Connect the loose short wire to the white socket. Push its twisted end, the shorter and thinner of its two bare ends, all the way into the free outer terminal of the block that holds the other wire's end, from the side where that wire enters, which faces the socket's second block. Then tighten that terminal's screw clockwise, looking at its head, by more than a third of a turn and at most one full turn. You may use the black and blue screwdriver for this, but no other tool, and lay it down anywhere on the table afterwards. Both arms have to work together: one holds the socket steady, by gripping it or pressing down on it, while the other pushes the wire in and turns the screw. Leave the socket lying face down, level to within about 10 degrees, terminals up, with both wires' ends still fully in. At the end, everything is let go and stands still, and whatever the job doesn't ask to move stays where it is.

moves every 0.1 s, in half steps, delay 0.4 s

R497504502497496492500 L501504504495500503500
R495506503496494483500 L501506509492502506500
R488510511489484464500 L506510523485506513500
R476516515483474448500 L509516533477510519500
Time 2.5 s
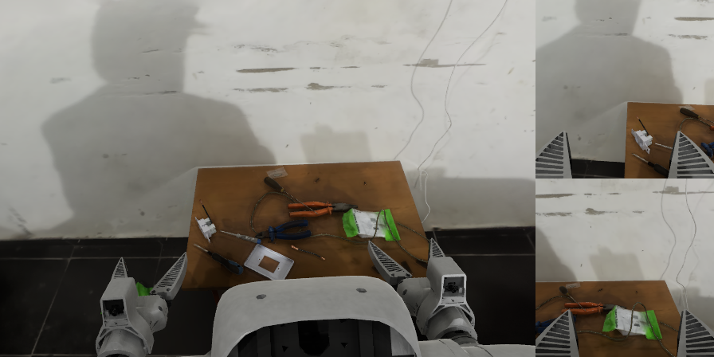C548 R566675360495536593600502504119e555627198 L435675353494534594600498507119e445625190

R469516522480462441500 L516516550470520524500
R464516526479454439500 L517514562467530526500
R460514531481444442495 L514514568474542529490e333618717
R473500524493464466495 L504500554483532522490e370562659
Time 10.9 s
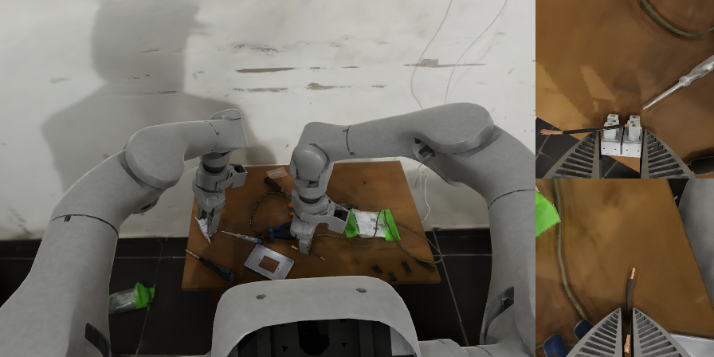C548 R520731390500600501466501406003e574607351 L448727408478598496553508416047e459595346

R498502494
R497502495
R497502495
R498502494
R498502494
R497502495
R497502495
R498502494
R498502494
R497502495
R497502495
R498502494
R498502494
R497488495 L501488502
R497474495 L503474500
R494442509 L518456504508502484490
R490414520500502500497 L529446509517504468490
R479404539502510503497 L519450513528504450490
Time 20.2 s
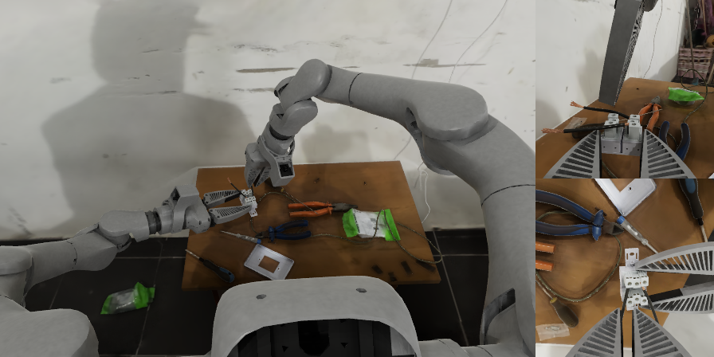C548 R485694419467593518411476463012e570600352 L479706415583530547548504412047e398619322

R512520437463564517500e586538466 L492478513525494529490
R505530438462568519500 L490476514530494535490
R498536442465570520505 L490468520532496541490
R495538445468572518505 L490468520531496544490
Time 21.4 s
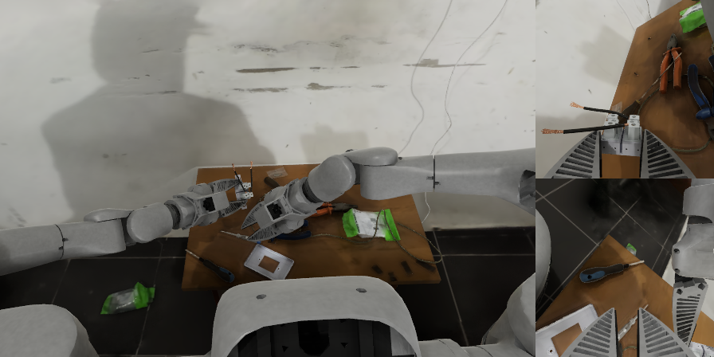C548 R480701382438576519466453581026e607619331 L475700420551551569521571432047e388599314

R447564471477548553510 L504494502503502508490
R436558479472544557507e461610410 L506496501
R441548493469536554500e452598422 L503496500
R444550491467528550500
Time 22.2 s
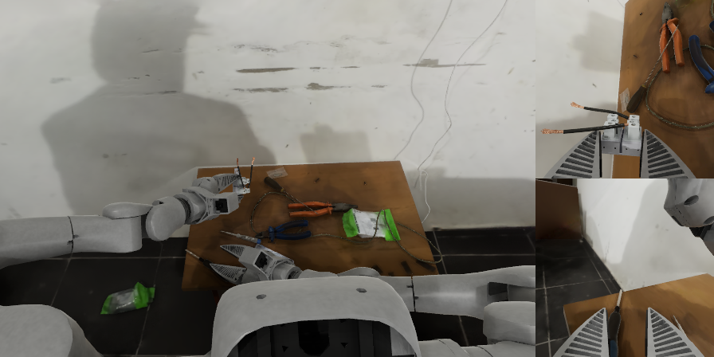C548 R459718377423538551551489585043e601655305 L474698421542555572507578437047e389596316

R502504499
hold
hold
hold
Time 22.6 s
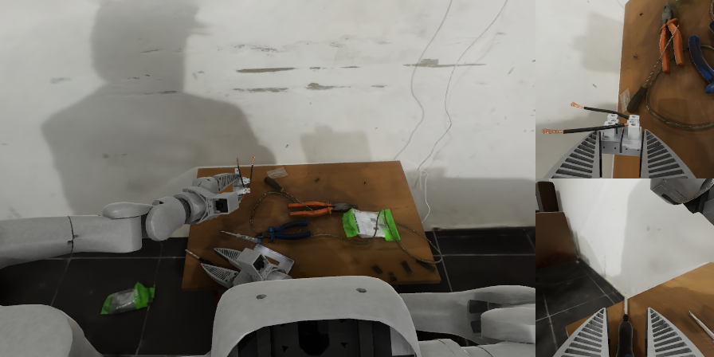C548 R456721377422534552555500583043e596660301 L475697421542555572507578438047e389596316

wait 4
R491510504
R484518509
R480522507500500500494
R481522504500500500494
R482520503500500500495
R486516500
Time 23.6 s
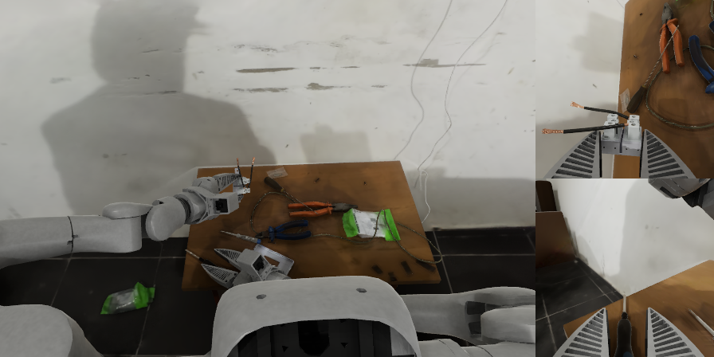C548 R455723378423535553556500583043e594661301 L475697421542555572507578438047e389595316

R489508498
R493508497
R495508496
R497510495
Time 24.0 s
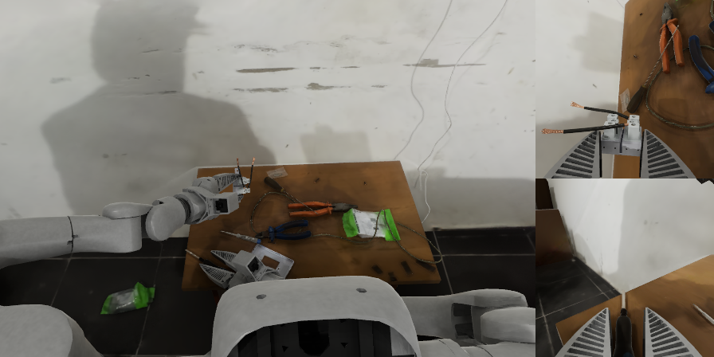C548 R452727380423535554557500582037e590663301 L475697421542555572507578438047e389595316

R497506495
R497508495
R497510495
R495508493
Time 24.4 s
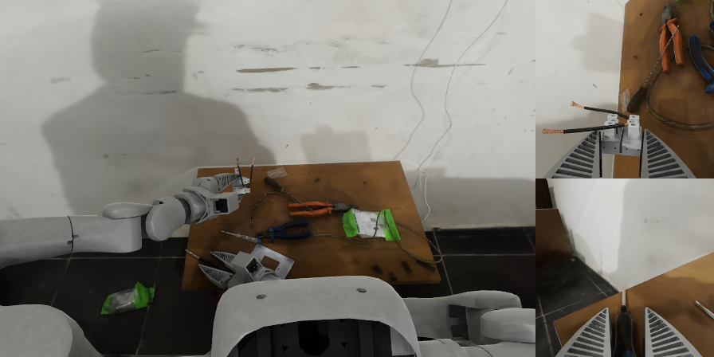C548 R452729380423535554557500582037e588664301 L475697421542555572507578438047e389595316

R495508493500498500463
R498506494500498500463
R500508493499498498481
R500510493499498498482
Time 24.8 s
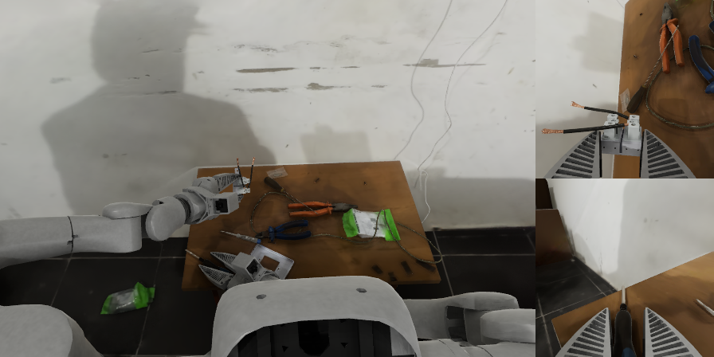C548 R452730380423534554558500582037e588665301 L475697421542555572507578438047e389595316

R500510493499498498482
R500510493
R503508493
R503508493
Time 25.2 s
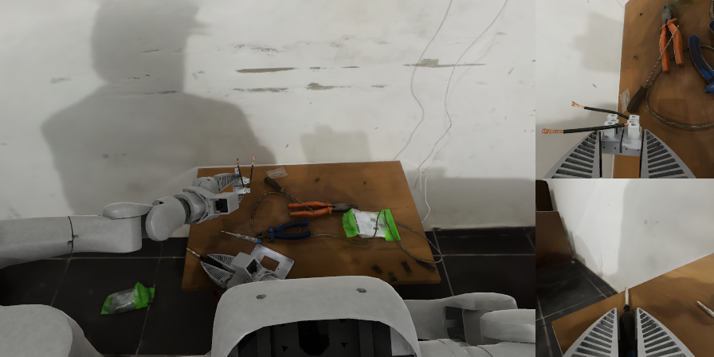C548 R451729381423533554557500582019e587665301 L475697421542555572507578438047e389595316

R503510493
R501510494
R501508494
R501508494
R501508494
R501508494
R501508494
R501508494
R501508494
R501508494
R501508494
R506494491500500497490
R512478489502500496490
R538450495512504486490
R563428502524508475490
R578424513535506463490
R586432520544502454490
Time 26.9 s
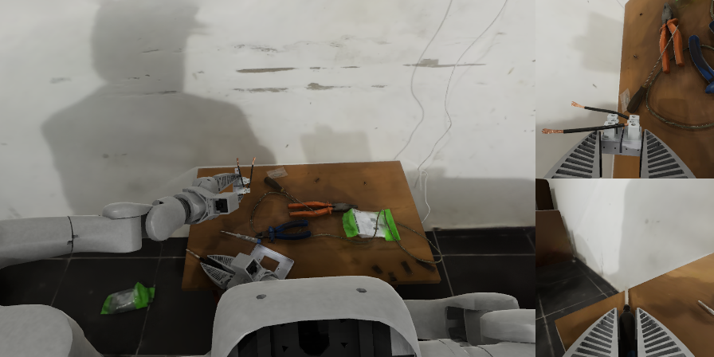C548 R452728379423534554557500582019e590663301 L475697421542555572507578438047e389595316

R587438529547496449490e547460511
R585442530546492448490e543462509
R592446535542488448490
R593448537540484449490
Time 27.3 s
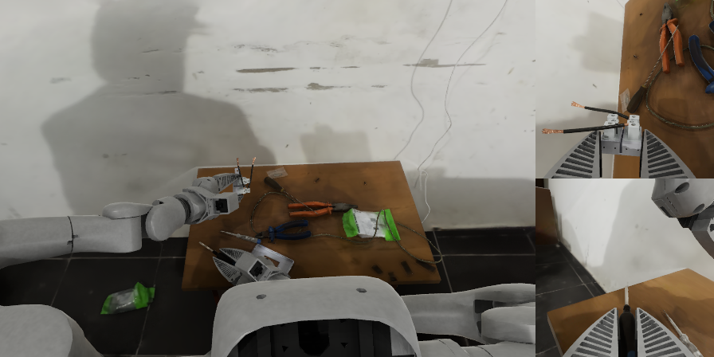C548 R466715380434538565556468576019e601657302 L475697421542555572507578438046e389595316

R596442552536478454490
R598440558531472458490
R597436571531464464490
R589434577530458469490
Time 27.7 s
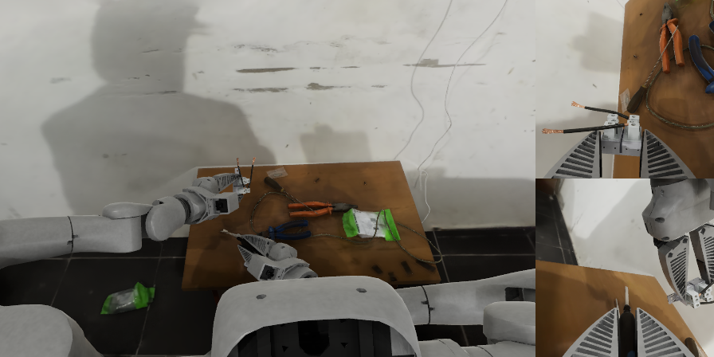C548 R483706384442541571531431565019e611646304 L475697421542555572507578438046e389595316

R567440587532454470490
R541448589537452469490
R507462571535464473490e491492529
R483472556528476477490e483508534
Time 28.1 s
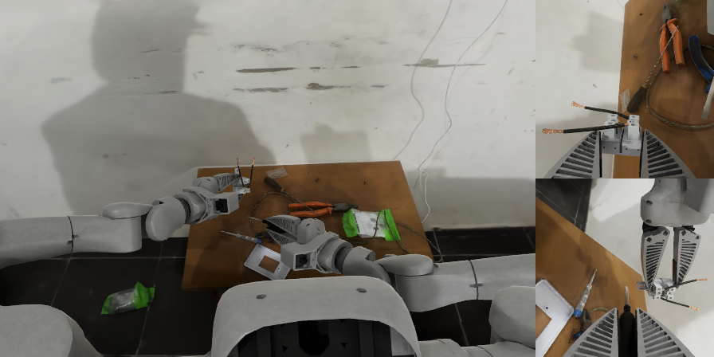C548 R500697394435543563495415553019e622629305 L475697421542555572507578438046e389595316

R468502520512488489490
R468510510503494498490
R479506505
R491498504
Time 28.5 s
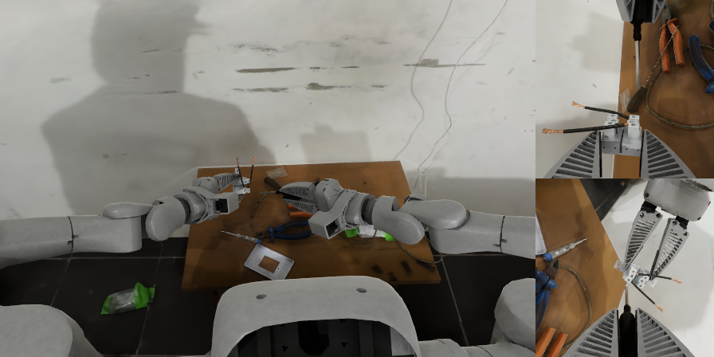C548 R504689410429543556466410527019e624622307 L475697421542555572507578438046e389595316

R496496501
R497496500
R494494499
R496494501
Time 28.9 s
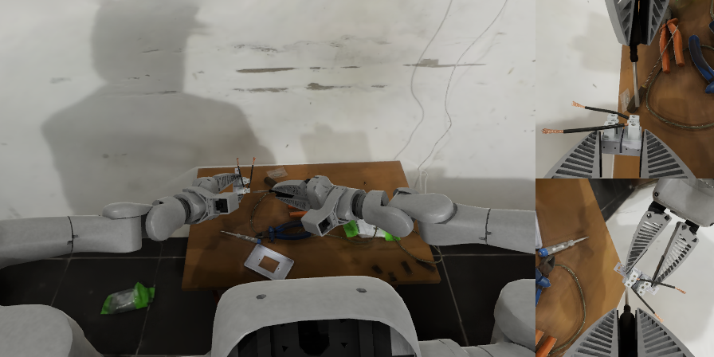C548 R500691411428544554465410526019e622624311 L475697421542555572507578438046e389595316

R497494500
R497496500
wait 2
R494498502
R492500506
R495500506
R496502505
R496504505
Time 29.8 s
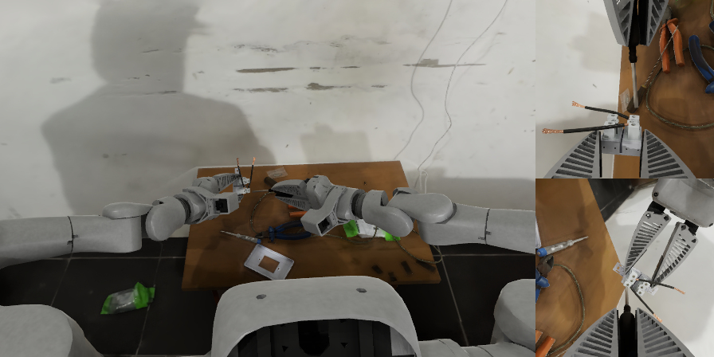C548 R500691411428543554465410525019e622625311 L475697421542555572507578438046e389595316

R497504507
R500504507
R503504508
R505504507
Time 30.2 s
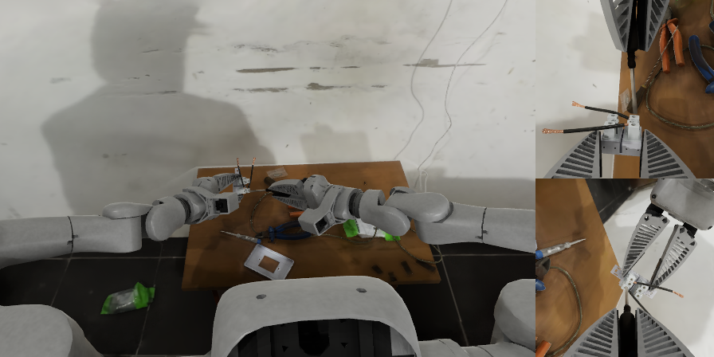C548 R498691411427543554465410525019e621625312 L475697421542555572507578438046e389595316

R503504505
R503504505
R503504505
R504502502
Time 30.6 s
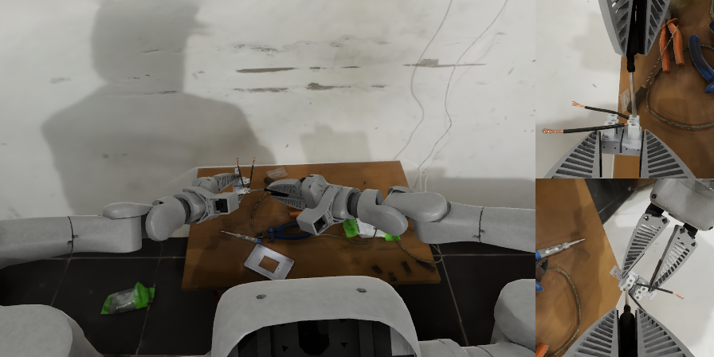C548 R497691412428543554465410525019e620625312 L475697421542555572507578438046e389595316

hold
hold
hold
R501502502
R504504502
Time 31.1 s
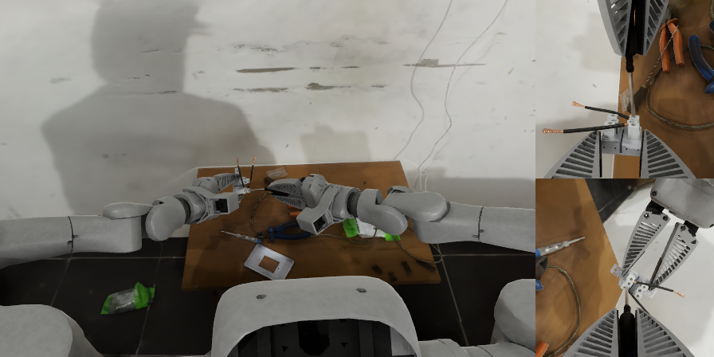C548 R498691412428543554465410525019e620625313 L475697421542555572507578438046e389595316

R504504502
hold
hold
R498500497
R496500498
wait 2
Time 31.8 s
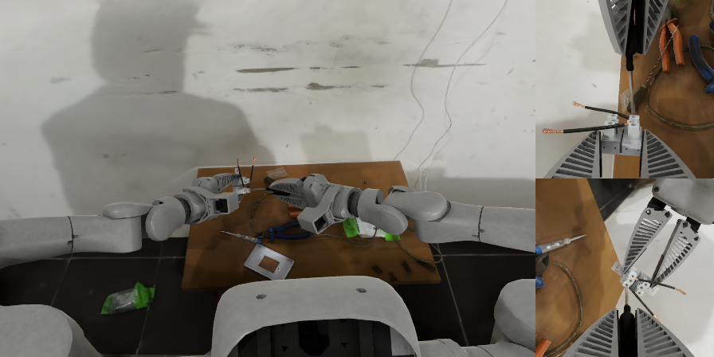C548 R498691413428543554465410525019e620625313 L475697421542555572507578438046e389595316

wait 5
R499500498
R497500500
R496502501
R497502502
R498502504
R498502504
R498502504
R498502504 L504500499
R501502504 L504500499
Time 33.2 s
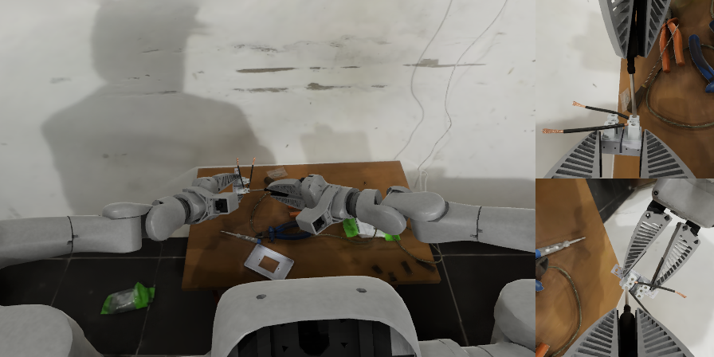C548 R497692412428543554465410525019e620626313 L474698421542555573507578438046e389595316

R501502504 L504500499
L506500498
L506500498
L506500498
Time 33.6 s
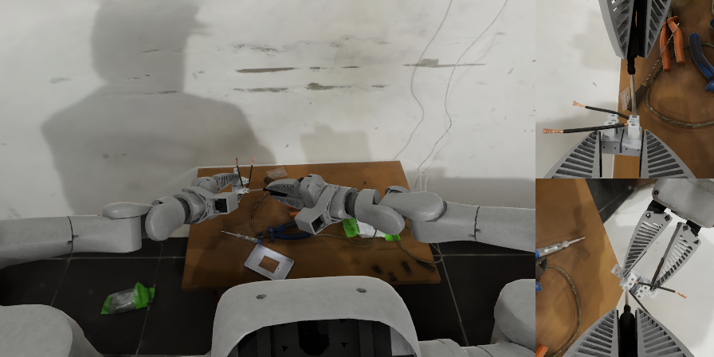C548 R496692413428543554465410525019e619626314 L474698422542555573507578438046e389595316

L503500498
L503500498
L504500499
L504500499
L503500498
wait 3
R501500502497504502490
R501502502492508506490
R503502500484510509490
R503502500479512512490
R503502500472516515490
R503504500468518518490
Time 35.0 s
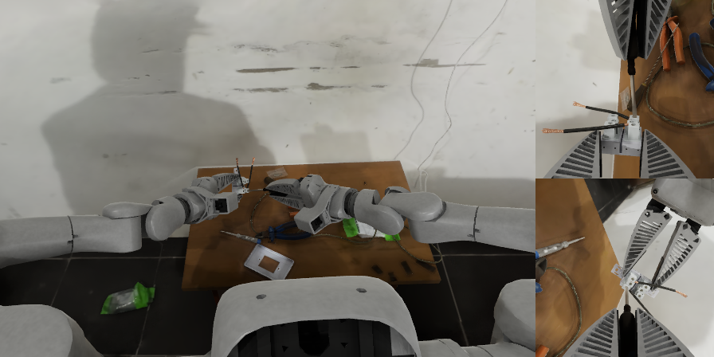C548 R497692413428543555467410529019e619626314 L474698422542555573507578438046e389596316

R502504499465520520490
R502504499459522522490
R500504497457522523490
R500504497459522522490
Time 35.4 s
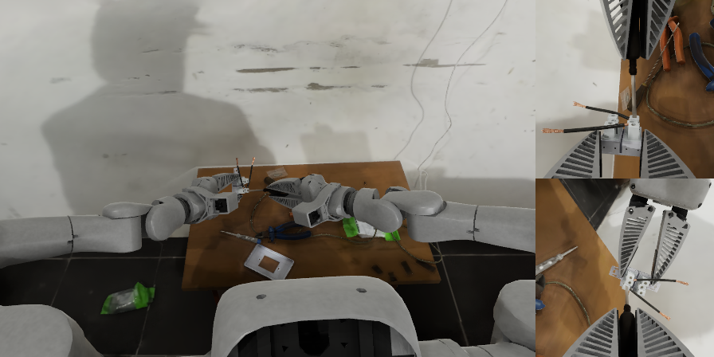C548 R497693413429546554481415549019e619627314 L474698422542555573507578438046e389596316

R500504497459522522490
R500504497459522522490e495514496
R499504496460522523490e495516496
R500510493459524525490 L503502498
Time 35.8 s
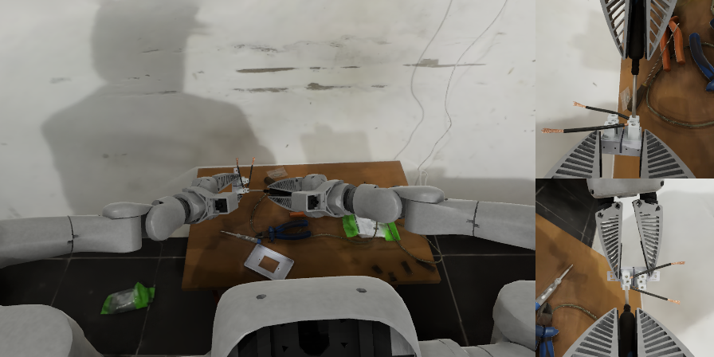C548 R497694412429550551505432573019e619627314 L474698422542555573507578438046e389596316

R500510493457524523490
R501506494459522522490
R501506494459522522490
R499506496457522523490
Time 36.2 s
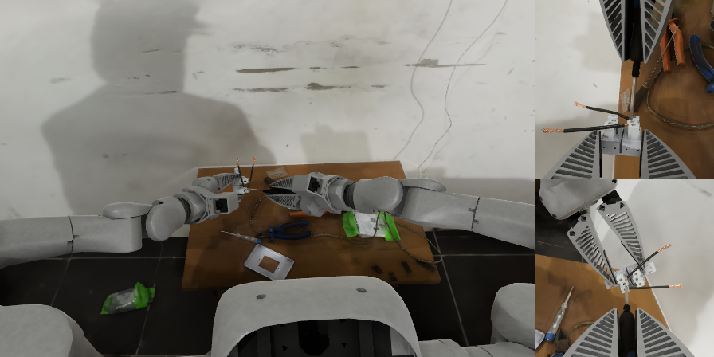C548 R497694411428552547528460587019e618629314 L475697421542554573507578438046e389596316

R499506496457522523490
R499506496459522522490
R499504496459522522490
R499504496457522523490e492518499
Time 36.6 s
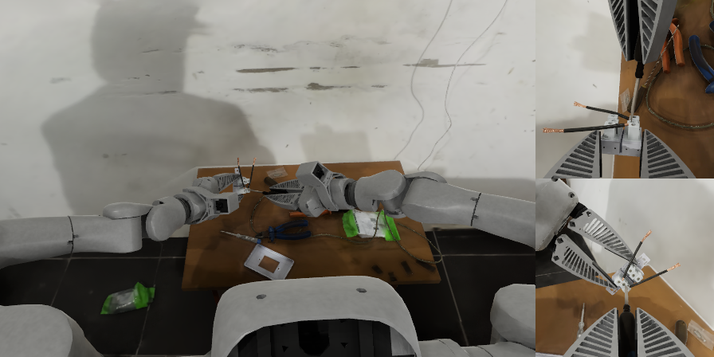C548 R496694410427553543547493588018e617630315 L475698421542554573507578438046e389596316

R499504496457522523490e490520497
R499512488456522521490
R499510491456522521490
R499504496457522523490
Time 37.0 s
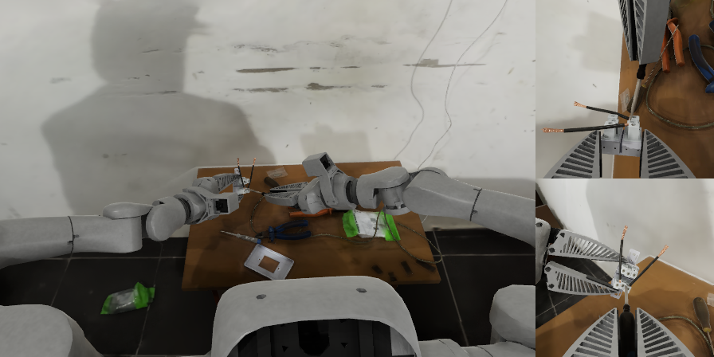C548 R495693410424552539558528576018e616631316 L475697421542554573507578438046e389596316

R499504496459522522490
R499504496459522522490
R499502496457522523490
R499502496457522523490
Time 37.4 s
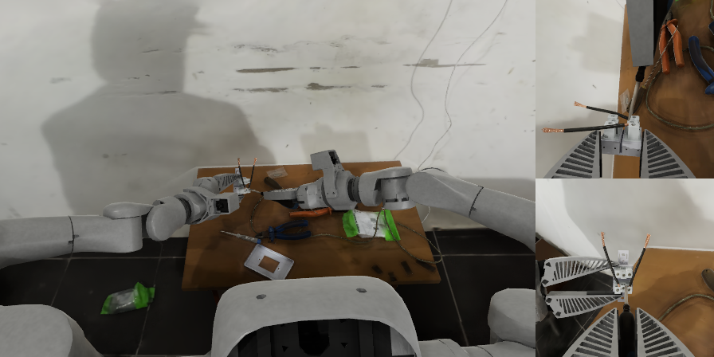C548 R495693409421550536561559552018e614634315 L475698421542555572507578437046e389596316

R499504496466518517490
R499504496477512512490e494516492
R502506496487506506490e494514495
R500510493
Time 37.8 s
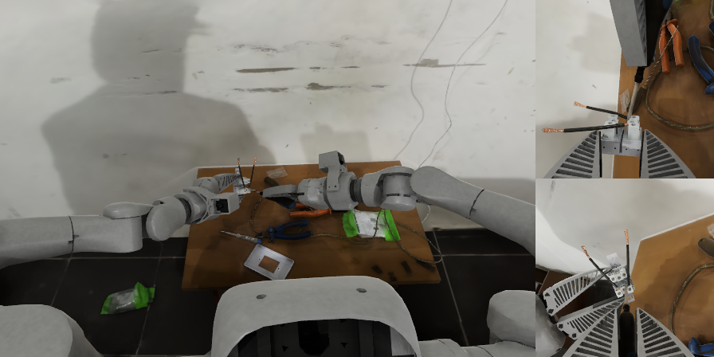C548 R494692409419547534555581521018e613635315 L475698421542555572507578437046e389596316

R499506496
hold
hold
hold
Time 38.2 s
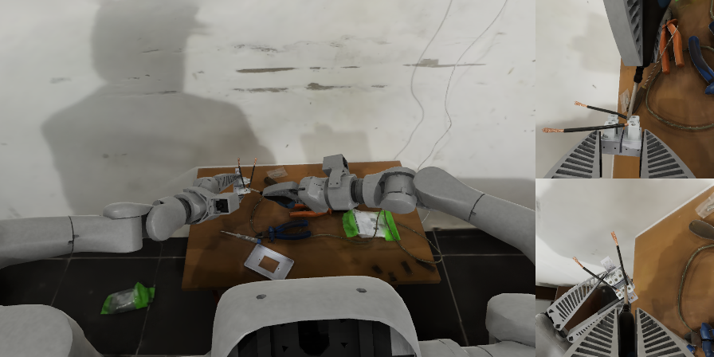C548 R494693408418546534551585509018e613637314 L475698421542555572507578437046e389596316

hold
R504500495
R510496493
R511496492
R514494495
R513498498500496503490
R510500503500494507490
R509504509532480487490
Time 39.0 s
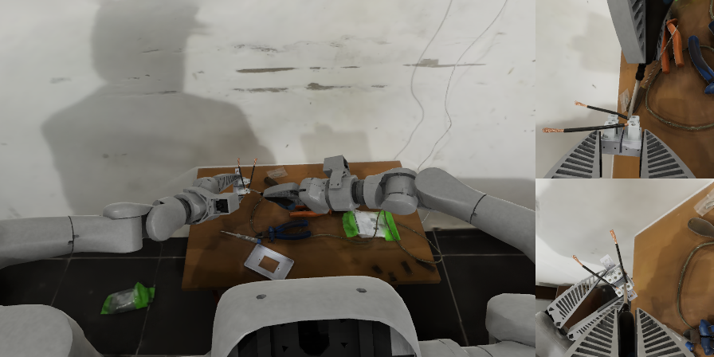C548 R495693407418546534551585509018e613637314 L475698421542555572507578437046e389596316

R505504507564466469490
R500492507577460463490
R504490512577460463490
R502486513577460463490
